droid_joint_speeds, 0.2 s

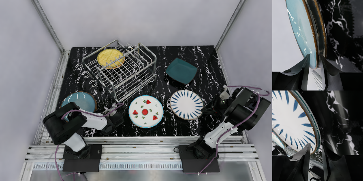R joints -42 103 55 -50 -37 -17, 231 -381 42, 31 52 -79, -37 -70 -61, 19. L joints -52 91 23 -28 -62 -10, 192 301 40, 66 58 -47, -31 -37 -88, 20. Camera -169 11 963, 50 1 -86, 0 -100 -1

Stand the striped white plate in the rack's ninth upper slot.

[0.07, 0.14, 0.03, 0.01, -0.01, -0.02, 0.77, -0.36, 0.05, 0.23, -0.84, 0.07, -0.73, 0.77]
